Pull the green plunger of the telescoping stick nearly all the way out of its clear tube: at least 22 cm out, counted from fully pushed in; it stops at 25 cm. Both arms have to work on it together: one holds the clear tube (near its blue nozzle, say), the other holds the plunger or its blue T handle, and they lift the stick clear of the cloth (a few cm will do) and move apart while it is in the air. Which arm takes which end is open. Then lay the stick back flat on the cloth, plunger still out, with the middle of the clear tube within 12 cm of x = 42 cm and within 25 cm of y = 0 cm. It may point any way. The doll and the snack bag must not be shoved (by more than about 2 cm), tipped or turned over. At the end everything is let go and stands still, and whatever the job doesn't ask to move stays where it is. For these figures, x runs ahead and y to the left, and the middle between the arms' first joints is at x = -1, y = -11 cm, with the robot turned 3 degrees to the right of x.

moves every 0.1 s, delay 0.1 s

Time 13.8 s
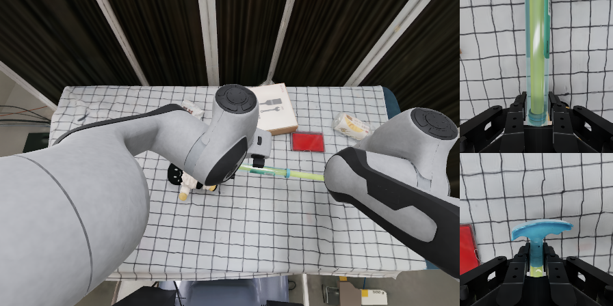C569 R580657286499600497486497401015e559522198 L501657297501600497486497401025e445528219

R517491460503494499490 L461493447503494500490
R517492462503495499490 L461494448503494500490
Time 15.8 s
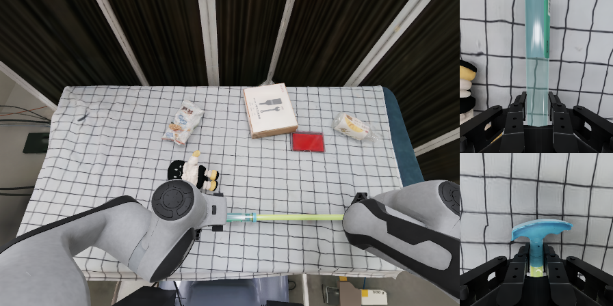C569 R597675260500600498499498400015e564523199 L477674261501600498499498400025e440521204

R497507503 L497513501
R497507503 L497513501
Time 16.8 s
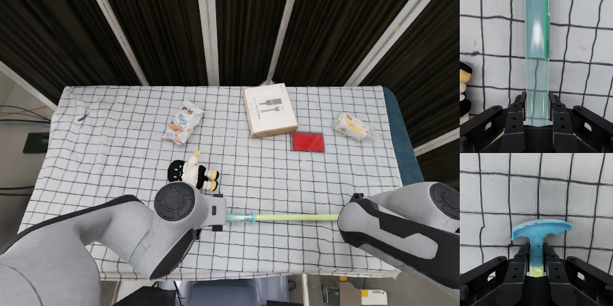C569 R597679261500600499499499400015e565525202 L476677262501600498499498400025e441522208

R498499501 L498506500
L498506498
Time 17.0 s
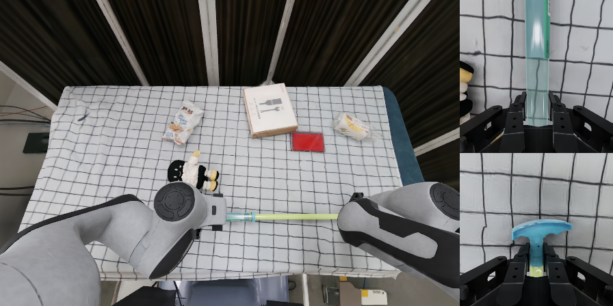C569 R597679261500600500499500400015e565525203 L476677262501600499499499400025e441522208

R499500498 L499505497
R499499497 L499504496
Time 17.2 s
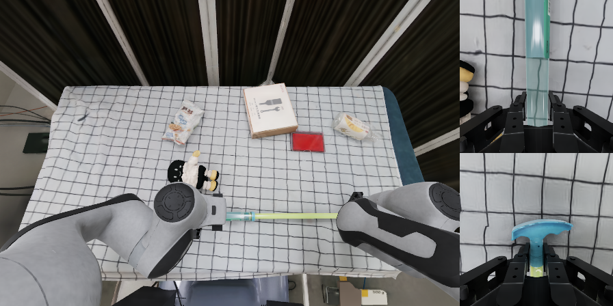C569 R597679262500600500499500400015e565525203 L476678263501600500499500400025e441523209

R499499497 L499502497
R499498498 L499500497
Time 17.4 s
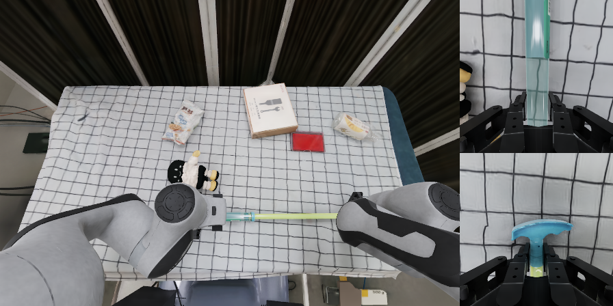C569 R597679262500600500500500400015e565525203 L476679262501600500499500400025e441523210

R499498498 L499499498
R499498498 L499499498
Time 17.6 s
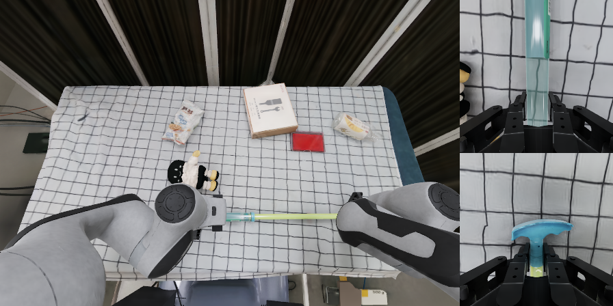C569 R596679262500600500500500400015e565525203 L476679262501600500500500400025e441523210

R500498498
R500498498
R500498499
R500497500
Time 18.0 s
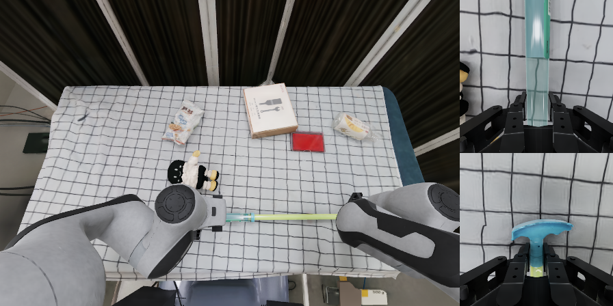C569 R596679261500600500500500400015e565525203 L476679262501600499500499400025e441523210

R500497500
R500497500
R500497500
R500498500
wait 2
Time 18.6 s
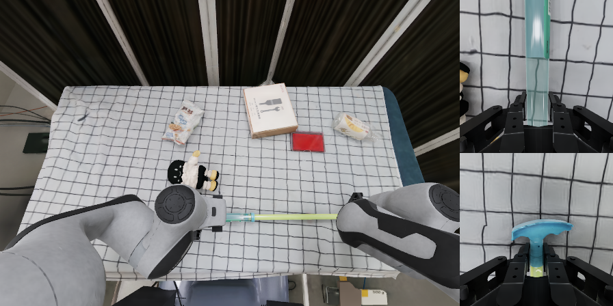C569 R596679261500600500500500400015e565525203 L476679262501600500500500400025e441523210

hold
hold
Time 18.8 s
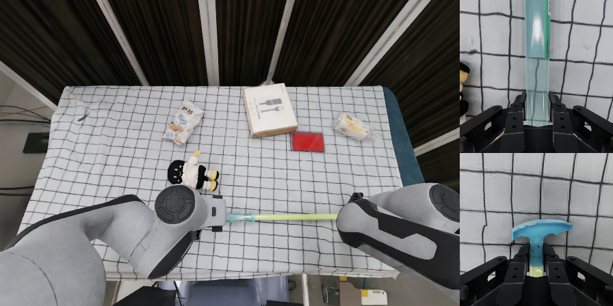C569 R596679261500600500500500400015e565525202 L476679262501600500500500400025e441523210

hold
R500500500500500500529 L500498500500500500527
R500500500500500500529 L500498500500500500527
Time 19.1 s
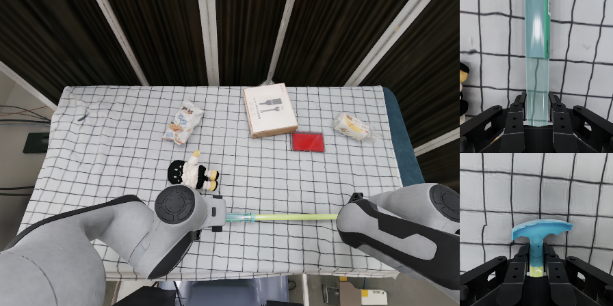C569 R596679261500600500500500400015e565525202 L476679262501600500500500400025e441523210

R500500500500500500529 L500498500500500500527
R499501500500500500519 L500498501500500500519
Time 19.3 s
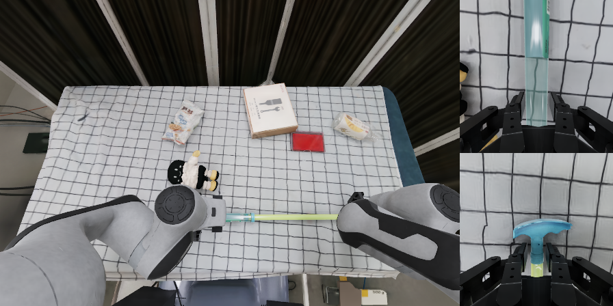C569 R597678261500600500499500400031e565525202 L476679261501600499500499400039e441523210

R498502499499500501507 L501497503501500500507
R498503498 L501497503
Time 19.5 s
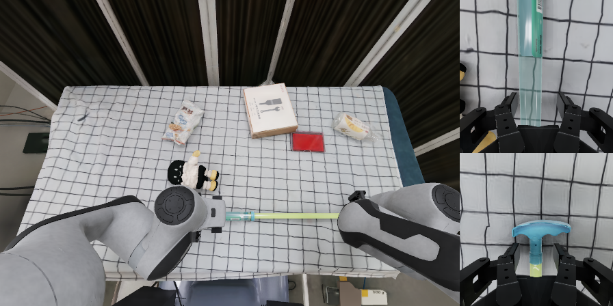C569 R597678262500600501499501400044e565525202 L476679261501600499500499400052e441523210

R498503498 L501498502
R498503498
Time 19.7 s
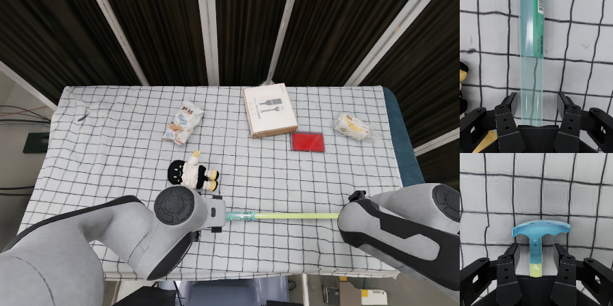C569 R597678262500600501499501400044e565525202 L476679261501600500500500400052e441523210

R498503499
R498503499
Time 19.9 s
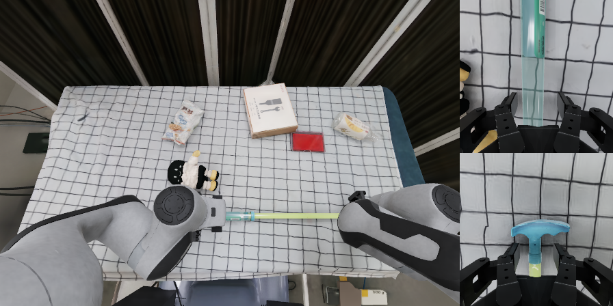C569 R597678261500600501499501400044e565525202 L476679262501600500500500400052e441523209

R499502500
R500502500
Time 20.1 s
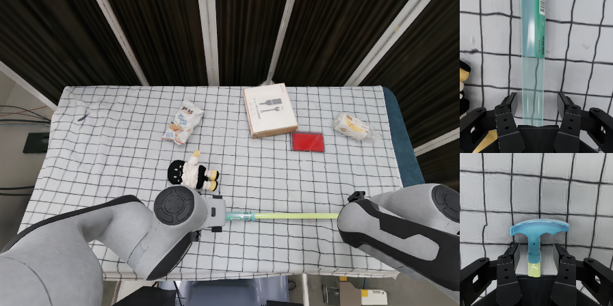C569 R596678261500600500499500400044e565525202 L476679262501600500500500400052e441523209

R501491501 L500490500
R501480501 L500479500
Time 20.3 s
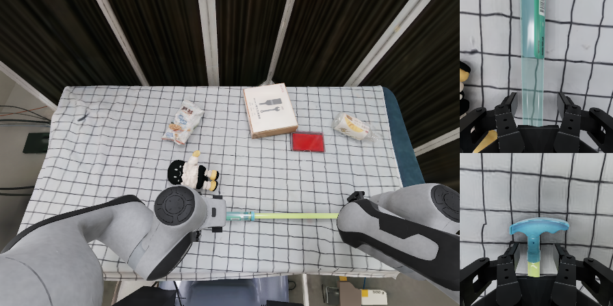C569 R596678261500600500499500400044e565525202 L476679261501600500500500400052e441523209

R502460502500500499521 L500460500500500500513
R503441502501500499521 L501443500500500499513
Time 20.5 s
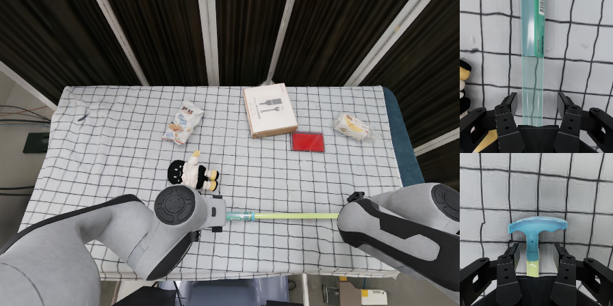C569 R596677261499600499500499400044e565524200 L476677262500600500500500400052e440522207

R504428502501500498540 L501432500500501499533
R503421501501501498527 L500427500501501499521
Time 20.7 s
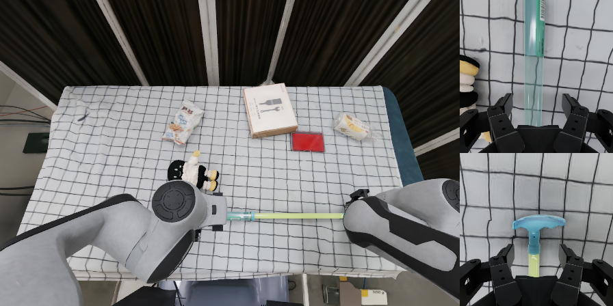C569 R596671261498600499500499400061e563522195 L476670262499600499501499400065e438520199

R502440499501501498520 L501446499501501498519
R502463498501501498511 L503468498500502498507
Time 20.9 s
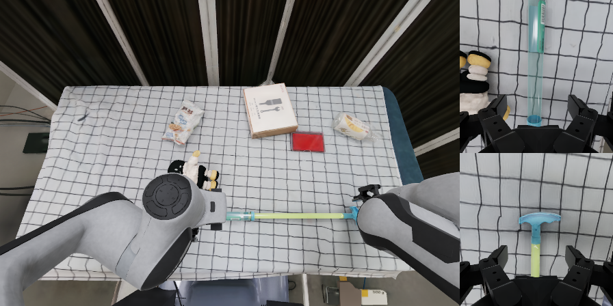C569 R596660262498600499501499400079e561519186 L475659262498600500502500400082e435518189

R503484497500501497500 L504488497499502497500
R504498495499501497500 L505502495498502497500
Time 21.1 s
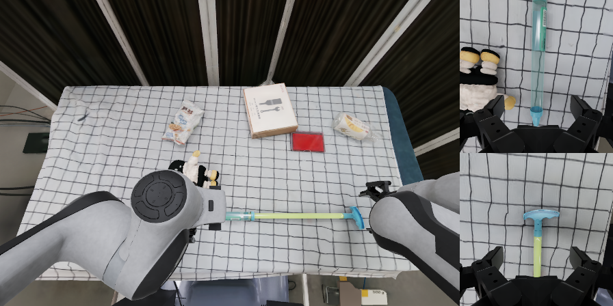C569 R596653263497600501501501400085e559518179 L475653263498600502502502400085e433517181

R503503495498501497500 L505506496497502497500
R504502495499502497500 L505506497498502497500
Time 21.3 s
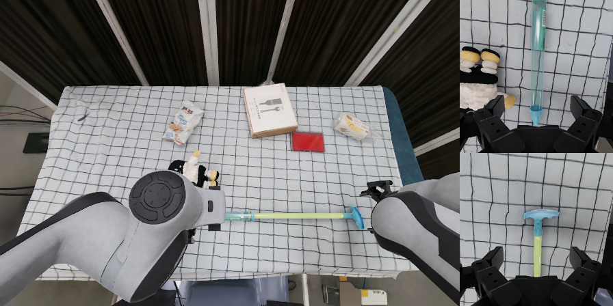C569 R596653262498600501501501400085e558518179 L475653262498600502501502400085e433517180

R503501498 L505504499498502498500
R502500500 L505503500
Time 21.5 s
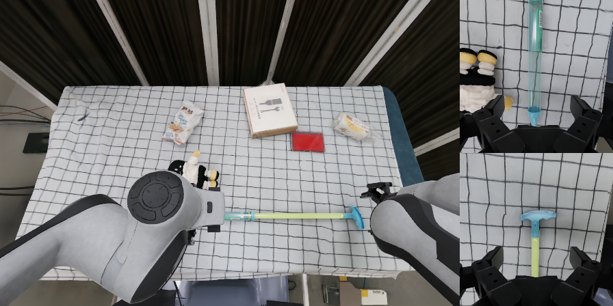C569 R596654261499600500500500400085e559518179 L475653261499600501500501400085e433517180

L503503502
R501499502 L502503503
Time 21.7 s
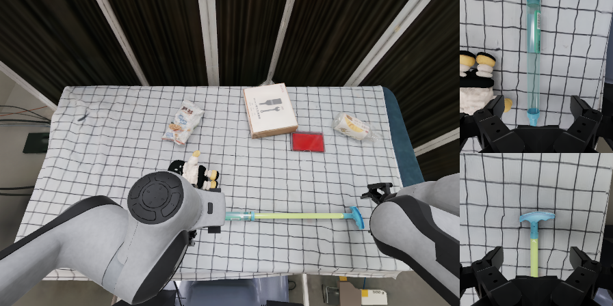C569 R596654261499600499499499400085e559518178 L476653261500600500500500400085e433517181

R501499502 L501502504
L501501504
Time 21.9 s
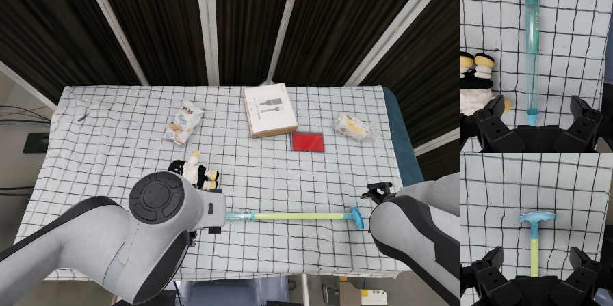C569 R596654261500600499499499400085e559518178 L476654260500600500499500400085e433517181

L501500505
L501499505
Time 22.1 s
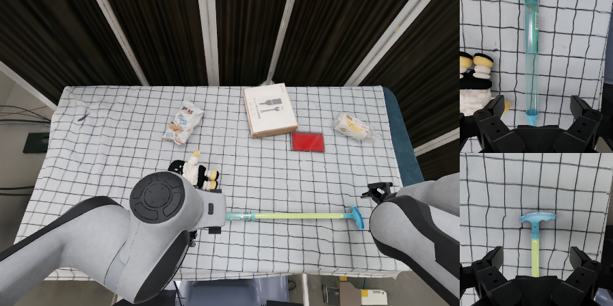C569 R596653261500600500499500400085e559518178 L476654261500600499499499400085e433517181

L500499504
L500499503
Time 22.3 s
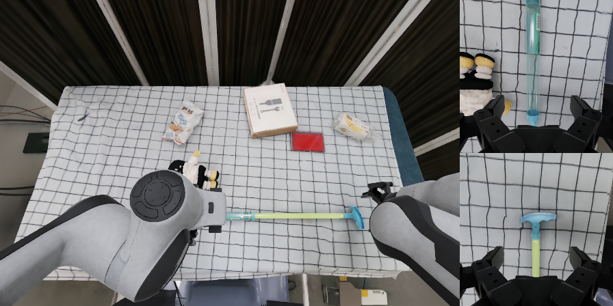C569 R597653261500600500499500400085e559518178 L476654261500600499499499400085e433517182

hold
hold
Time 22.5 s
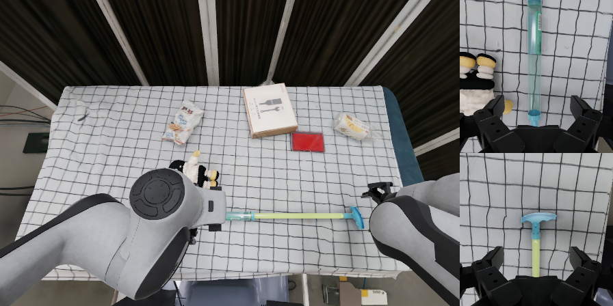C569 R597653261500600500499500400085e559518178 L476654262500600500500500400085e433517182

hold
hold
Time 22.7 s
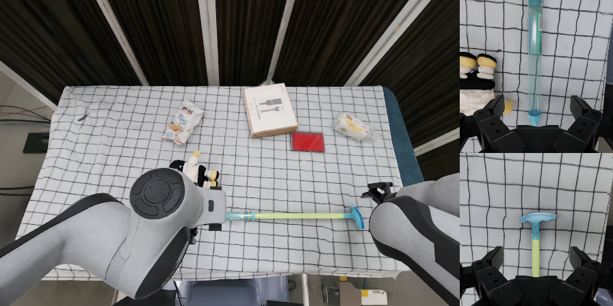C569 R596654261500600500499500400085e559518178 L476654262500600500500500400085e433517182

hold
hold
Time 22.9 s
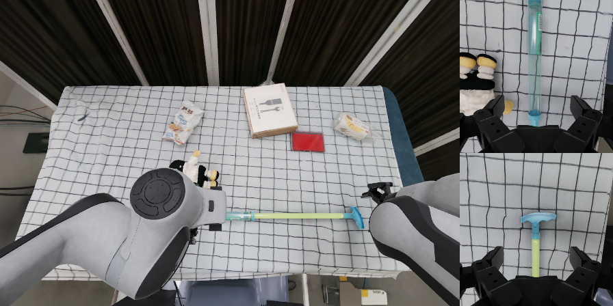C569 R596654261500600500499500400085e559518178 L476654262500600500500500400085e433517182

hold
hold
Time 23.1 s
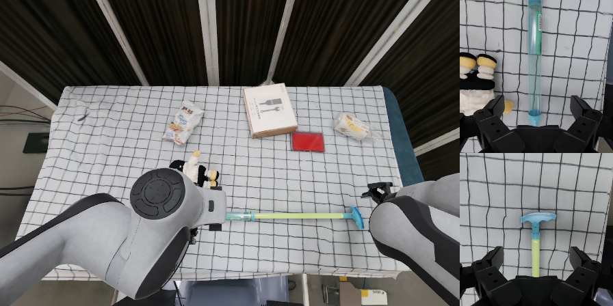C569 R596654261500600500499500400085e559518178 L476654262500600500500500400085e433517182

hold
hold
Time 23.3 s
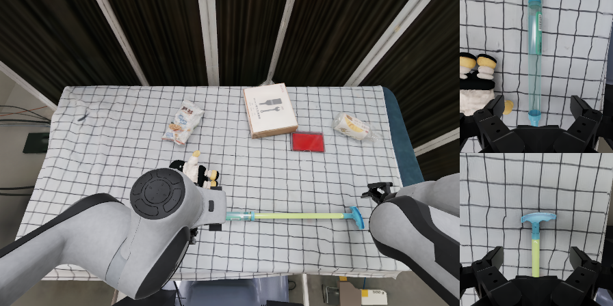C569 R596654261500600500499500400085e559518178 L476654262500600500500500400085e433517182

hold
hold
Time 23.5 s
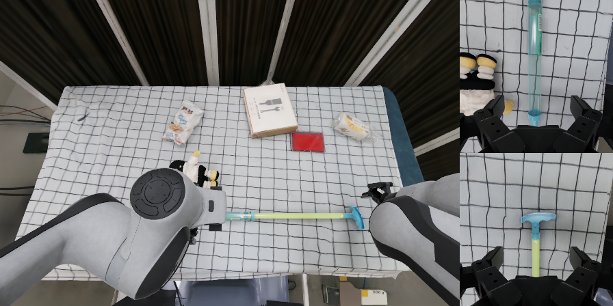C569 R596654261500600500499500400085e559518178 L476654262500600500500500400085e433517182

hold
hold
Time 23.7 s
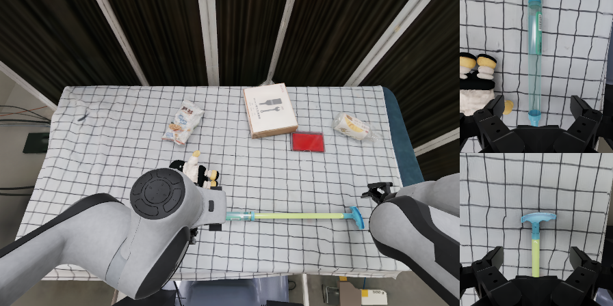C569 R596654261500600500499500400085e559518178 L476654262500600500500500400085e433517182

done
